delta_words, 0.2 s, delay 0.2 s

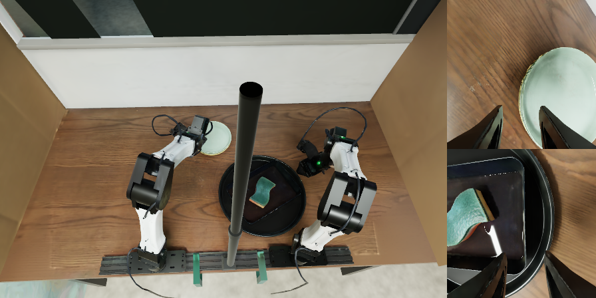R 318 870 468, -32 93 19, 84 18 51, 34. L -124 893 605, -16 83 54, 64 -33 69, 34. Camera 998, 1 84 54, 100 -1 0

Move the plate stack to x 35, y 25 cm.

R right 0 close 1 L right 5 down 18 away 5 tipaway 0
